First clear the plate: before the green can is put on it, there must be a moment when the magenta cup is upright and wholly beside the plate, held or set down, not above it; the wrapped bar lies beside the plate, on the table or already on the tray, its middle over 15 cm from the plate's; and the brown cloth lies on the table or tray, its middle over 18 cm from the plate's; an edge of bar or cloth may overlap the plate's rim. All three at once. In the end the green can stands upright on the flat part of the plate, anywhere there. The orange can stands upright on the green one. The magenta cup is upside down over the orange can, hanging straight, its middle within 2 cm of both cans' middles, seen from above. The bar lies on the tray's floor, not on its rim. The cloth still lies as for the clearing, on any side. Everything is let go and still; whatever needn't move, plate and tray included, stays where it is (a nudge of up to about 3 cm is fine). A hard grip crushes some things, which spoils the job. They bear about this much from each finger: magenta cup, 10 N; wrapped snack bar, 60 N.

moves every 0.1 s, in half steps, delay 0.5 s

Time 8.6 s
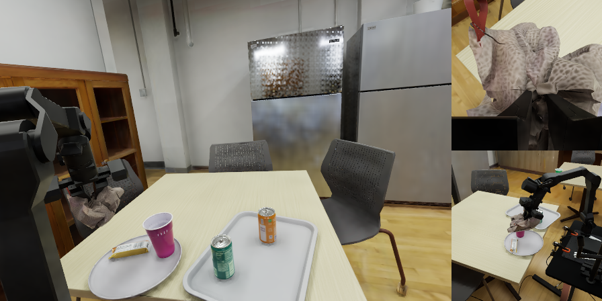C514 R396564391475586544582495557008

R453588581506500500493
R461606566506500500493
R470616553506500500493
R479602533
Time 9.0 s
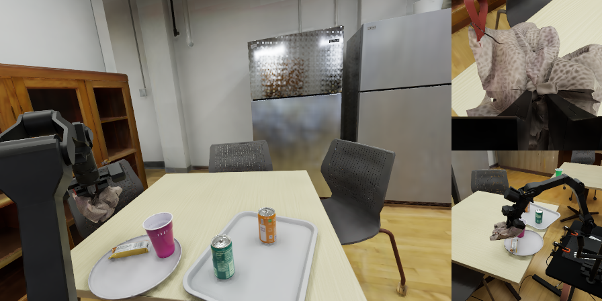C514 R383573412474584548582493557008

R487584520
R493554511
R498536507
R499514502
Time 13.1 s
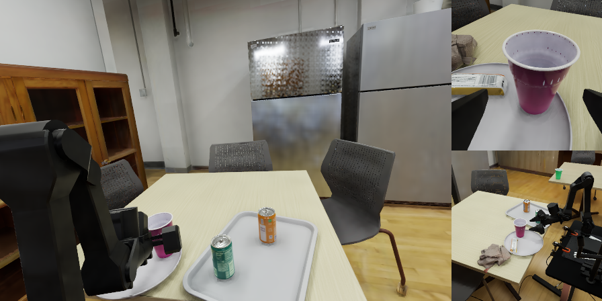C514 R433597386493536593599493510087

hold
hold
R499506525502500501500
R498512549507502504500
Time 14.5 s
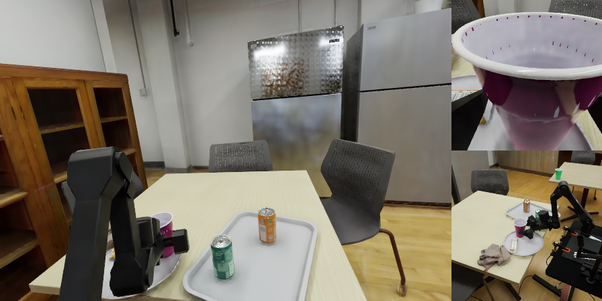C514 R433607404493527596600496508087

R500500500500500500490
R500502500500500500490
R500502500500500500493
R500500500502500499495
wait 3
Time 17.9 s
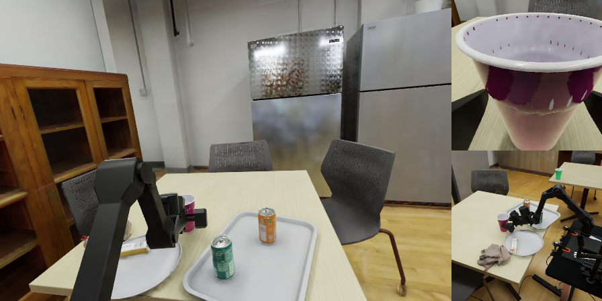C514 R446607434503529596600501496086

R451502456457442461500
R447504468461438466500
R444506473462436470500
R442506480465432473492
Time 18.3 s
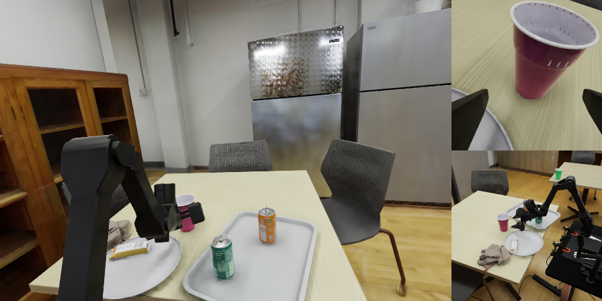C514 R444603418496552585596478518086

R442508482465430475492
R438508487465428481493
R436508488466428485500
R433506493470428490492
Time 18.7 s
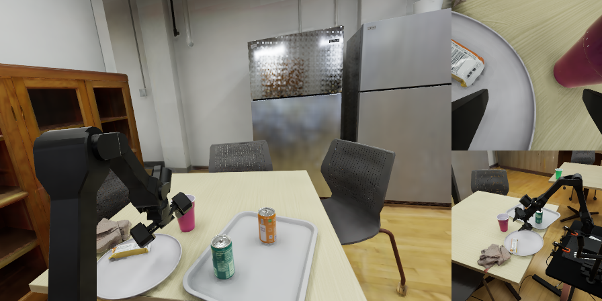C514 R434603410481577560571468563086

R432504497471430494500
R446504501478448496491
R459502502485464498500
R480502504494484500500
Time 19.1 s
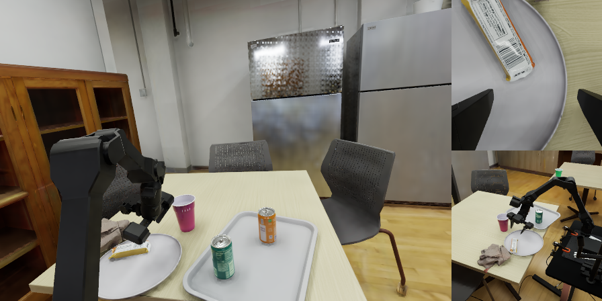C514 R422605407472592527527481594072

R494500500498494501505
hold
hold
hold
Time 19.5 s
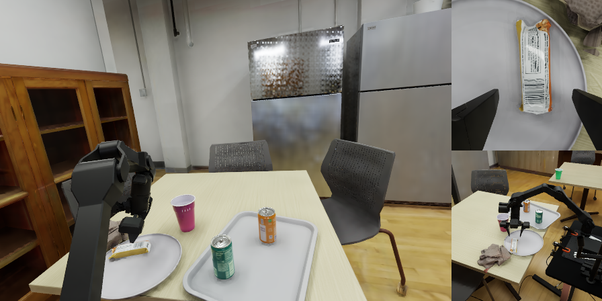C514 R409606407470595497485499599062

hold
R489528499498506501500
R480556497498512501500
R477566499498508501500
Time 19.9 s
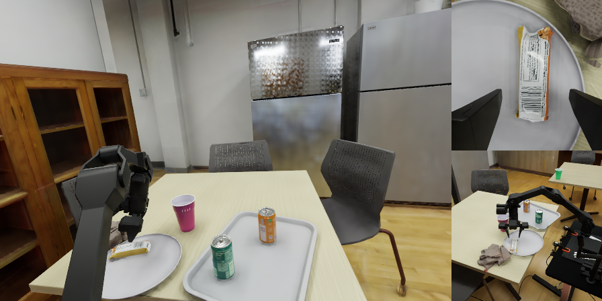C514 R408606407470595494480500598061

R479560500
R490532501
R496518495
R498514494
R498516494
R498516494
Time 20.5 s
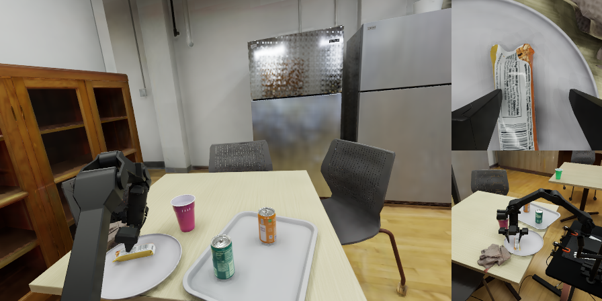C514 R404615407469595495485501599061

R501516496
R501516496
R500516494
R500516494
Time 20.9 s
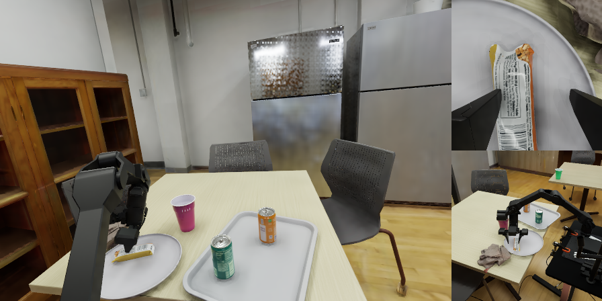C514 R403616407469595496485499599062

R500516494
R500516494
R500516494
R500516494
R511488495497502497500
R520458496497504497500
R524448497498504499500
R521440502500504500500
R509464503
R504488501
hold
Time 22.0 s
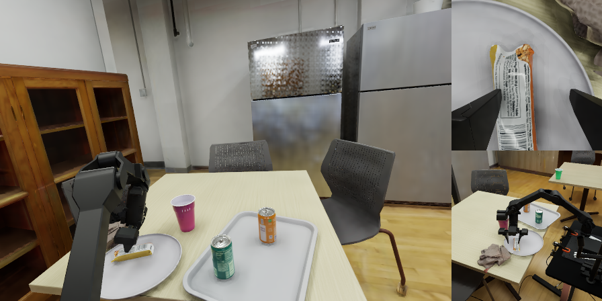C514 R404615407469595495485500599062

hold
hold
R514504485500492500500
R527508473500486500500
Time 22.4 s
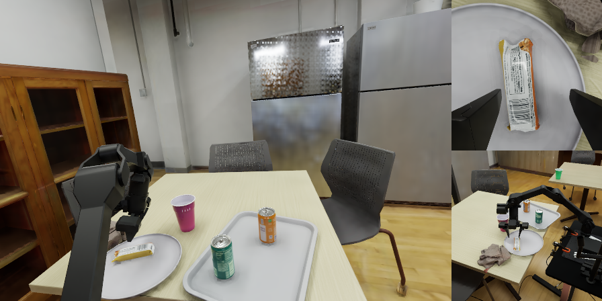C514 R408606407470595495488501599062

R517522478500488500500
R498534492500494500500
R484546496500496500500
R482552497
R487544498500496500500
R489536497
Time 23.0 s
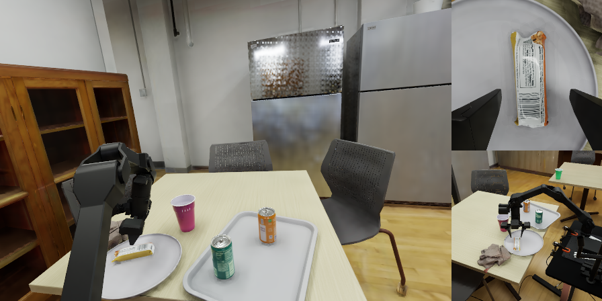C514 R410608404470595493482502598062

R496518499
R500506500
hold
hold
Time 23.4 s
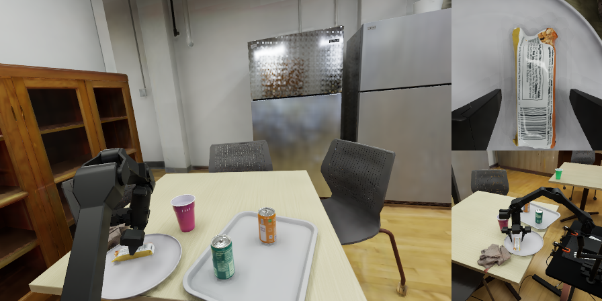C514 R408616403470595492479501598062

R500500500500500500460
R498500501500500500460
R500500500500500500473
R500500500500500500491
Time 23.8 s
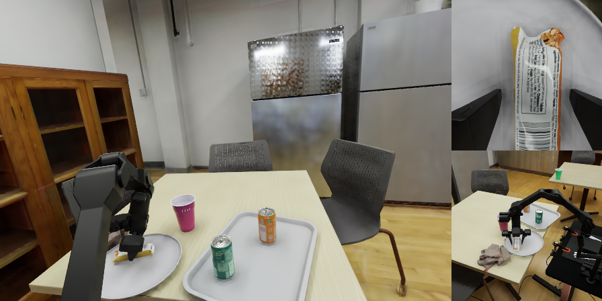C514 R407620402470595492478501597062

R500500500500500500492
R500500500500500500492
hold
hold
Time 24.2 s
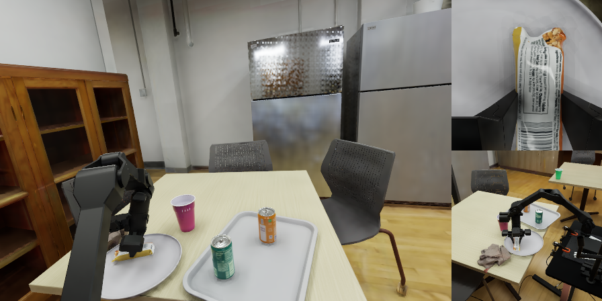C514 R407620402470595492478501597030

R506472498500502500490
R512444498500504500490
R526406503499522496490
R536384502498538494490
R549376504498552494490
R557382508498558494490
R576402517498566494490
R594418520498572494490
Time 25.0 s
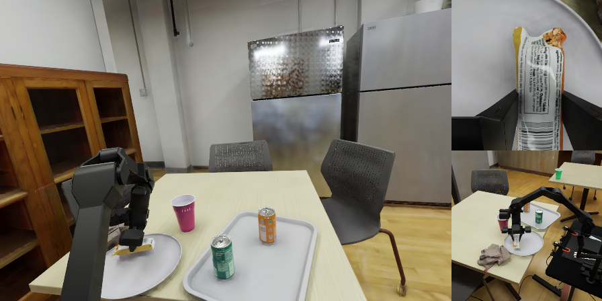C514 R408612402470595493480501598029

R609458528499576496490
R615490530501578496490
R618512523499580498490
R619516515499580498490
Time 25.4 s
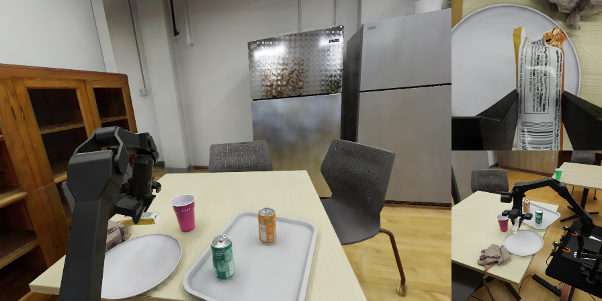C514 R419589404474596501516503599029

R619516500502578499490
R621516491504580499490
R619520479504580501490
R619524471505580503490
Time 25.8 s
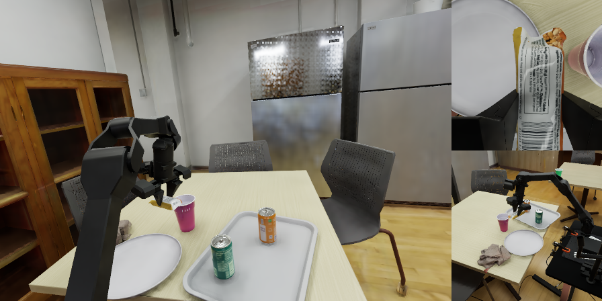C514 R440582409482597513564502576029

R606552470507574502490
R596578473507572502490
R572602483507562502490
R557614489507554502490
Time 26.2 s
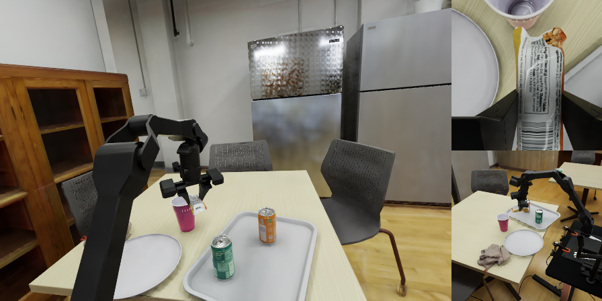C514 R464585409493597522595500531029

R534604496504536501490
R522586498504522499490
R513554500502510499490
R506538498
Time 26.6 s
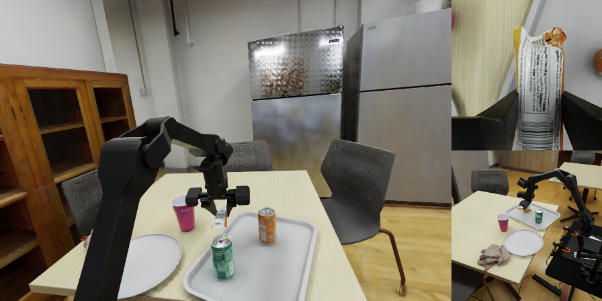C514 R484597403505596527598500480029

R502514501
R502506499
R502500499500500500530
R502498499500500500530
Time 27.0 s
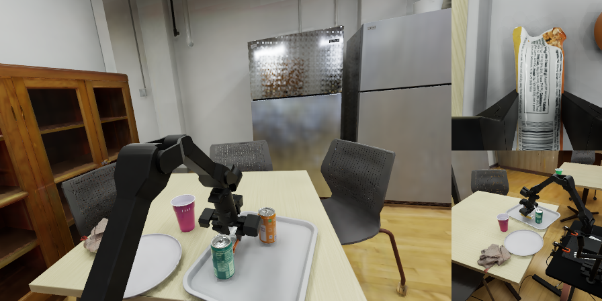C514 R491616401512595528591501458029

R500500500500500500522
hold
hold
hold
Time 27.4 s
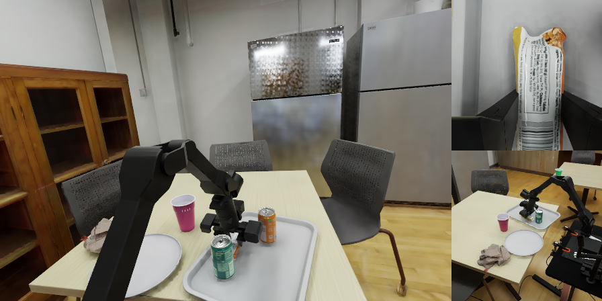C514 R491619401512595528590501457036

hold
hold
R498472494
R494444487
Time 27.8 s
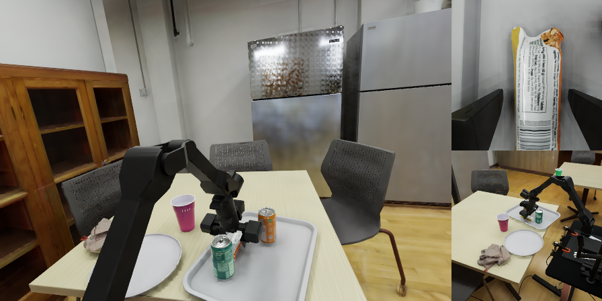C514 R491619401512595528590501457059

R488408474513500494513
R485392463524500489513
R476396440537500483516
R471410423542502481507
R463438405546502480511
R458456396546502480500
R459498397542502481500
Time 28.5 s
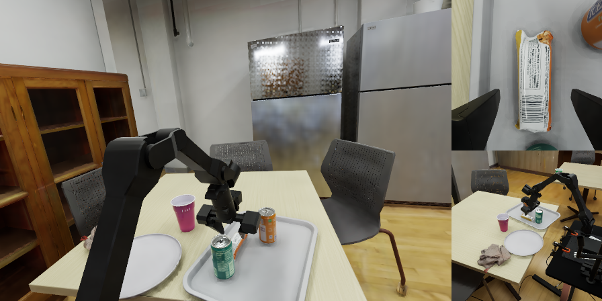C514 R489606397514594532590501457070

R463530405537502483500
R473540431526502488500
R485532456514502492500
R493514483507500496500
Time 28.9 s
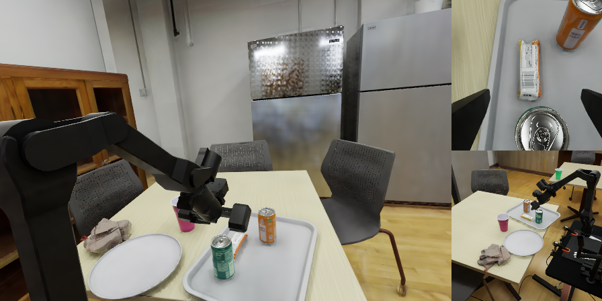C514 R483590382526577558590502457084

R498504494
hold
hold
hold
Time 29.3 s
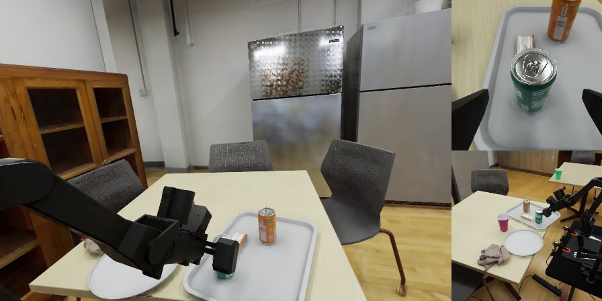C514 R477594365534560572590502456085

hold
R508514519
R517528537
R525536549
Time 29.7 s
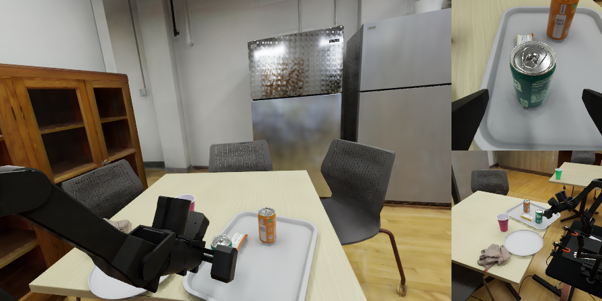C514 R476595364535558574590502456085

R526540553
R523534548
R518528539
R508516521
R502506506
hold
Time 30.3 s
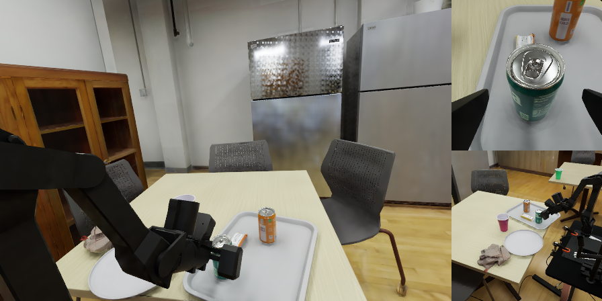C514 R480600371535558574590502456085

hold
hold
R500502500500500500460
R500502500500500500460
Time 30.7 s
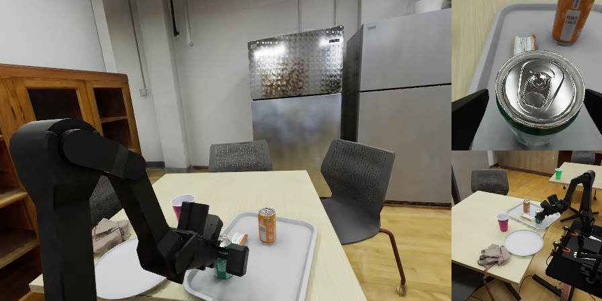C514 R483605377535558574590502456085

R500502500500500500471
R500502500500500500489
R500502500500500500490
R500500500500500500490
R499500498500500500490
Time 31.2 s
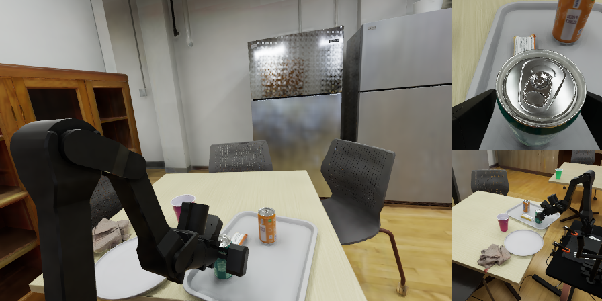C514 R483605377535558574590502456063

hold
R477482507500494500490
R454464514500486500490
R417456529500474500490
